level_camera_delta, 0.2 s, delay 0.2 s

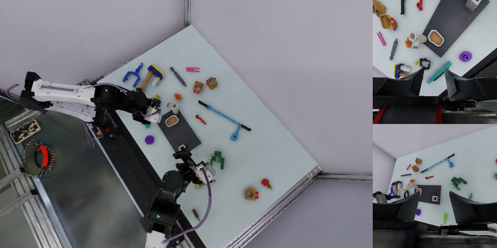R 33 699 57, 60 40 69, 60 35 -72, 85. L -176 806 276, 55 83 3, -31 24 -92, 58. Camera 955, 0 97 26, 100 0 0

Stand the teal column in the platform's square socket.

L446523527530539552494
